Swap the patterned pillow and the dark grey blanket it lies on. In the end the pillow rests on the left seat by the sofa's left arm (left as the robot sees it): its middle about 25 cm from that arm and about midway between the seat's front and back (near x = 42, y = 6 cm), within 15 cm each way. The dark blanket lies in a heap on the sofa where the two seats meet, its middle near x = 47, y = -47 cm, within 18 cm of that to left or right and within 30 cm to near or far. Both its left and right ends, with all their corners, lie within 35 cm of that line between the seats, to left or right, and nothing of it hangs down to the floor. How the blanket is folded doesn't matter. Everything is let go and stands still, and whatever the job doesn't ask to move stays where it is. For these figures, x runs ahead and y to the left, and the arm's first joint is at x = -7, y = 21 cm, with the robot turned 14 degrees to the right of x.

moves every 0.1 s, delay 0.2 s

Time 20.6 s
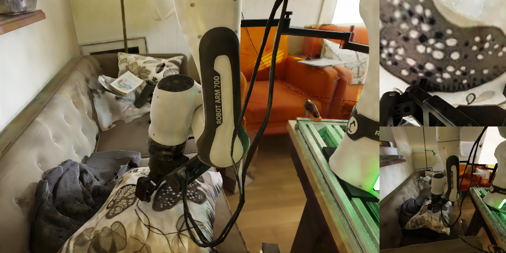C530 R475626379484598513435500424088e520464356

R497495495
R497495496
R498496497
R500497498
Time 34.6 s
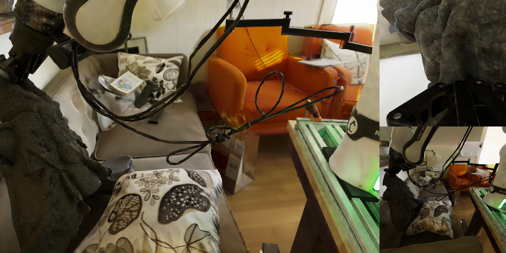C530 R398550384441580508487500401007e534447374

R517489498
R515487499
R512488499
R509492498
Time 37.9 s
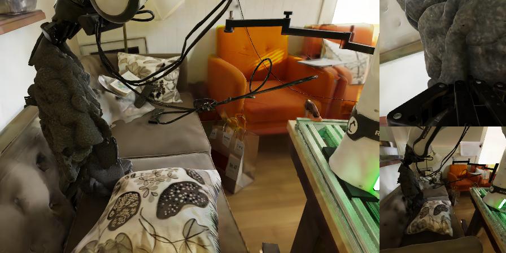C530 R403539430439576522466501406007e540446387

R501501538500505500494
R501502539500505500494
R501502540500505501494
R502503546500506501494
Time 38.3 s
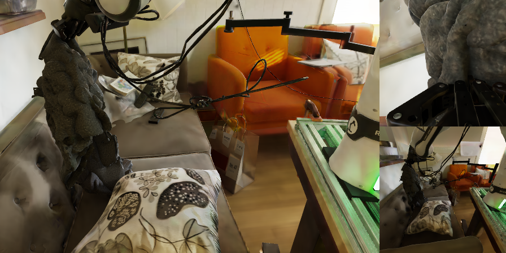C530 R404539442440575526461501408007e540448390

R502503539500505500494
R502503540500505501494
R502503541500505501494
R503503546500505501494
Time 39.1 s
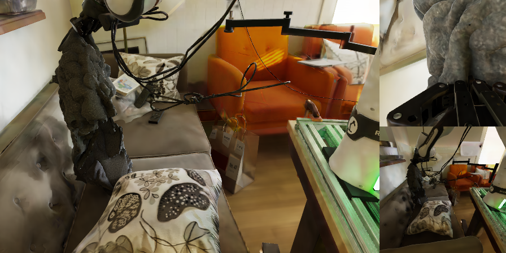C530 R408540466441573534452501413007e539453397

R502504539500504500494
R503506540500505500494
R504507542499505500494
R505509546499506500494
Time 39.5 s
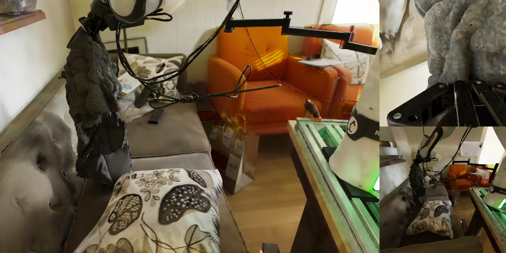C530 R411541478442572537447501415007e539456401

R503508539500504500494
R504511539500504500494
R505515540500505500494
R507519543499506500494
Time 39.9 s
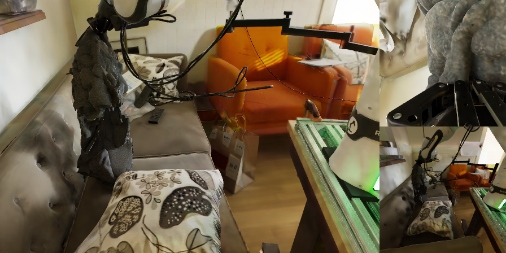C530 R413542488443572540443501418007e539460405

R505517536499504500494
R506522535499504500494
R506527533499504500494
R508532534499505499494
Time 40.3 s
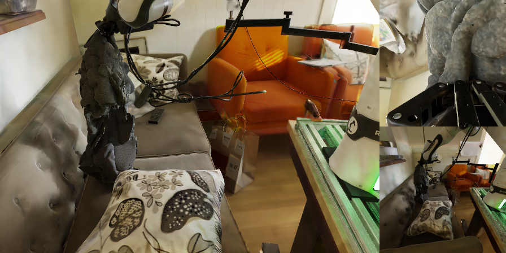C530 R417546501445572543438501421007e538466410

R506528528499504499494
R506533524499503499494
R507537520498503499494
R509542519498503499494
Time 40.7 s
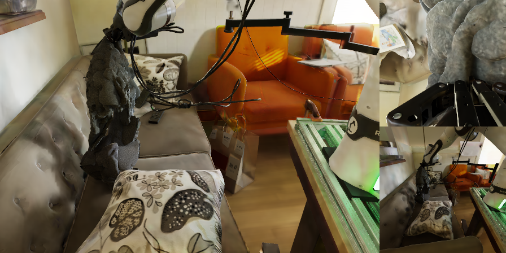C530 R420554509447572545435500424007e537473413

R507535516
R507538512499502499494
R506540507
R507546504499501499494
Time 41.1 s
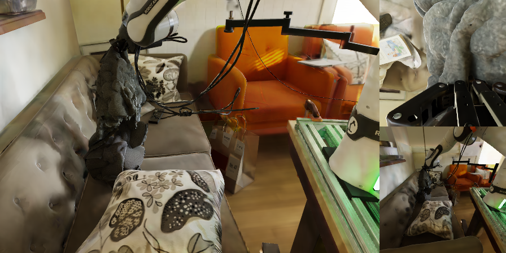C530 R424565514450574545433500426007e537480416

R506540502
R506542499499501498494
R507544497
R508548494498500498494
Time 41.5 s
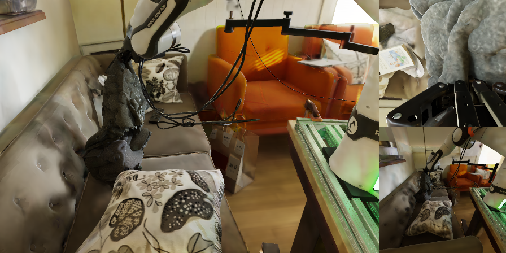C530 R427576514451575545432500427007e536486418

R505541494
R505543492498500498494
R506544491
R508549490498500498494
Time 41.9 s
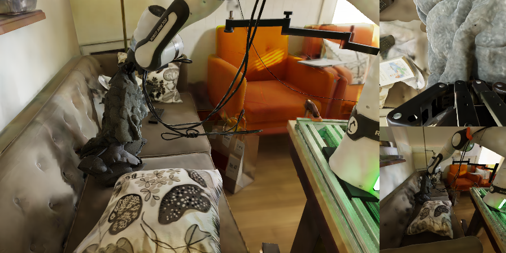C530 R429587513453577544432500427007e535491419

R507542491
R508545491499500497494
R508547491499500497494
R509551490499500497494
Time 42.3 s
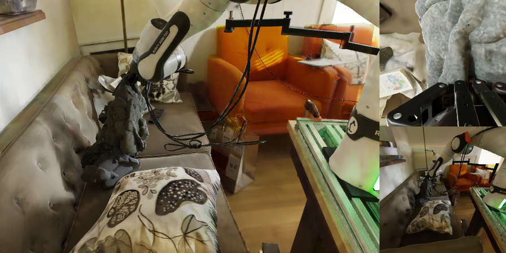C530 R432598510454578542432499427007e535496419

R507544491
R508546490499500497494
R508548489499500497494
R508550488499500497494
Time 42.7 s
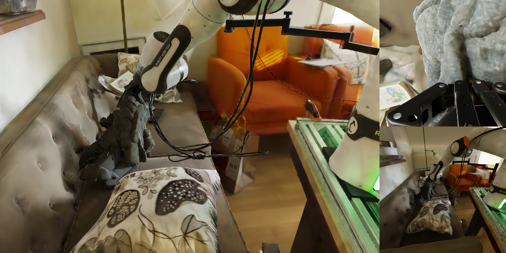C530 R434609508455580540432499427007e535502419

R506544490
R506542490499500497494
R507540490499500497494
R508541488498500496494
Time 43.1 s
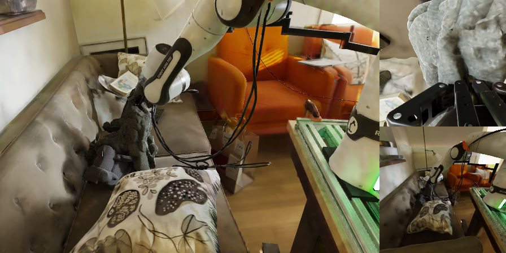C530 R436619506456580540432499427007e535509419

R509541487498500496494
R509539486498500496494
R509537486498499495494
R510538485498499495494
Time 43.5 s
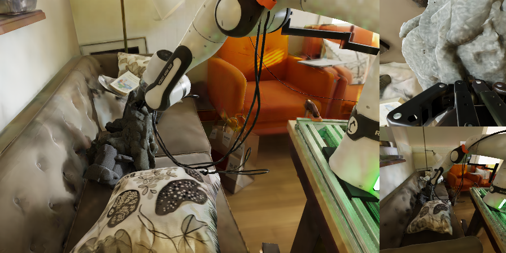C530 R437624506456580540432498427007e535514419

R511538484498499495494
R511539483497499494494
R511539483497499494494
R510538482497499494494
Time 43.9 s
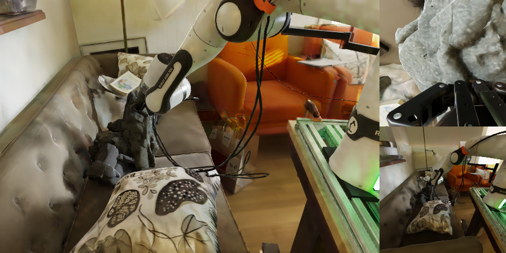C530 R437626506455580540432499427007e535516418

R510536481496499495494
R509534481496500495494
R508531482496500495494
R508529482496500495494
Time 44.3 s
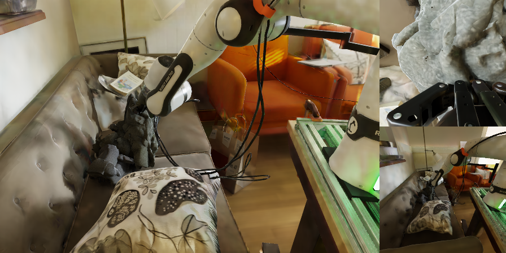C530 R438629506456580541432499427007e535518418

R508528483497500495494
R508526484497499495494
R509526484497499495494
R509526485497499495494
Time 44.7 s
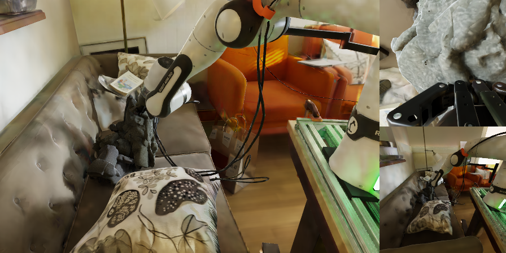C530 R438629505456580540431499427007e535519418

R509526485497499495494
R509526485497499495540
R509526485497499495540
R509525485497499495540
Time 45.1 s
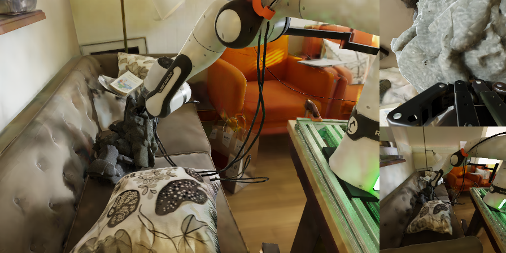C530 R438630505456580540431499427007e535520417

R505514491499499497540
R501501499500500499540
R499492505501500500540
R498490507501500500540
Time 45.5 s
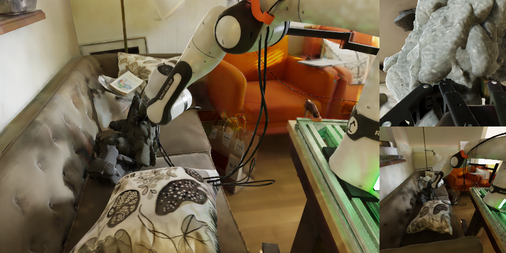C530 R440638500459583537432500426041e535522416

R499491506501500500533
R499494503500500500524
R500497501499500500515
R501500499499500500505
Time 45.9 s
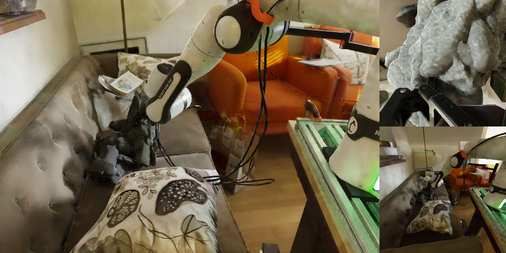C530 R440636501459583538432500426078e534522416

R501501498
R501501498
R501501498
R501501498
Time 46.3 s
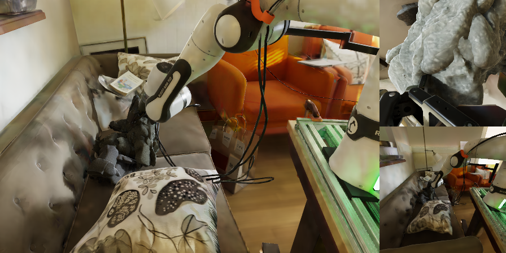C530 R440636502459583538432501426088e534521416

R501501498
R501501499
hold
R507480494499500499500
R513460488498500497500
